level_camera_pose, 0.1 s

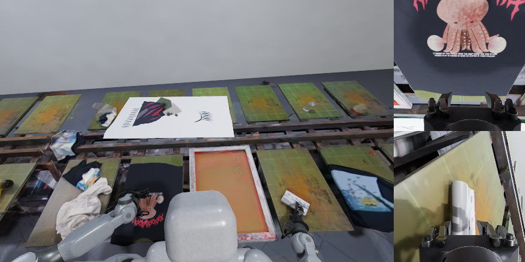R 557 1152 481, 33 51 80, 34 -85 40, 49. L -356 1027 539, -4 71 71, -100 0 -5, 63. Camera 1176, -2 71 70, 100 3 0
R639788370533551580534415540049 L411757385496571571400500495063

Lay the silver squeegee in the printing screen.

R639790370533551579534415540034 L411757385496571571400500495064
